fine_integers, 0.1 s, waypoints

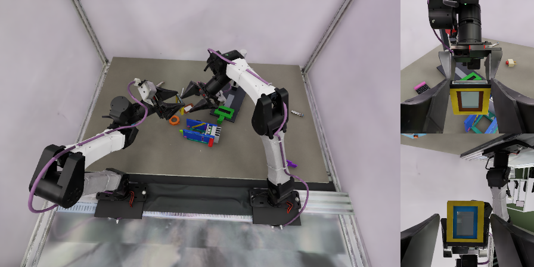R 312 53 207, -36 67 -65, -87 -50 -3, 68. L 288 92 264, 49 -86 17, -87 -50 -2, 56. Camera -192 -1 869, 49 1 -87, 4 -100 2
31164,5340,20678,-21772,12421,9820,6823,28818,9166,26415,14107,-8453,17020,5584

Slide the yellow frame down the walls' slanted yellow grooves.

31060,4994,20884,-21830,11692,9363,6852,28830,9160,26387,14128,-8395,17064,4196
